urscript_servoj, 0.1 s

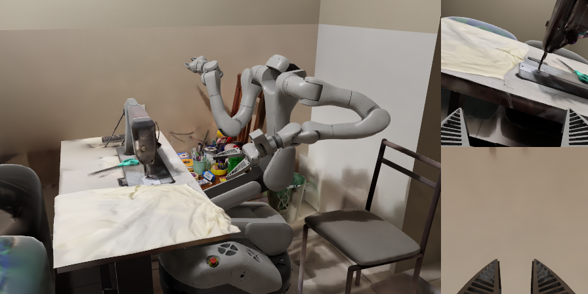R joints -63 16 9 -152 44 58 -49, 246 -629 650, 12 -99 2, 85 9 -51, 38. L joints 163 30 -18 -165 -47 6 27, 370 250 353, 95 -3 -32, 7 -95 30, 119. Camera 875 1622 974, -32 -88 -34, -94 34 0
servoj([-1.1061, 0.2850, 0.1626, -2.6573, 0.7744, 1.0126, -0.8496]) # right
rq_move(174) # right
servoj([2.8373, 0.5273, -0.3059, -2.8742, -0.8254, 0.0960, 0.4641]) # left
rq_move(2) # left

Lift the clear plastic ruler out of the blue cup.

servoj([-1.0548, 0.2841, 0.1556, -2.6649, 0.7275, 1.0934, -0.8489]) # right
rq_move(172) # right
